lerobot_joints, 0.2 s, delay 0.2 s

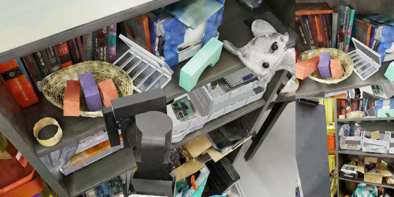R joints 2 98 55 23 -20 -7, 481 74 510, 87 38 -31, 40 -92 -1, 74. Camera 146 0 1134, 53 6 -85, 11 -99 0
{"j1.pos": 2.4, "j2.pos": 97.8, "j3.pos": 54.9, "j4.pos": 23.4, "j5.pos": -20.1, "j6.pos": -6.5, "grip.pos": 100}

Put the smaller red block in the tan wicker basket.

{"j1.pos": 0.4, "j2.pos": 92.1, "j3.pos": 52.0, "j4.pos": 23.7, "j5.pos": -20.0, "j6.pos": -5.1, "grip.pos": 100}
